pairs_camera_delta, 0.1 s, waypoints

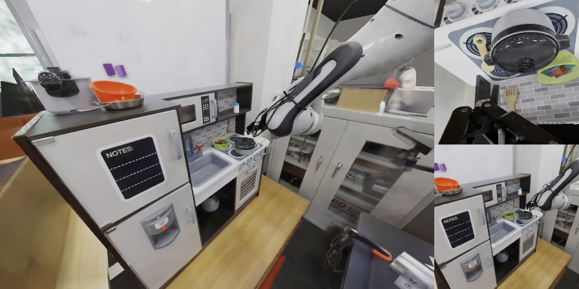R 197 -66 721, -28 36 89, -91 21 -37, 89. Camera 459, -4 -87 -48

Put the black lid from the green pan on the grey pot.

position x=+0 y=+1 z=+2 rotation rx=+0.0 ry=-0.6 rz=-0.5 grip=+1
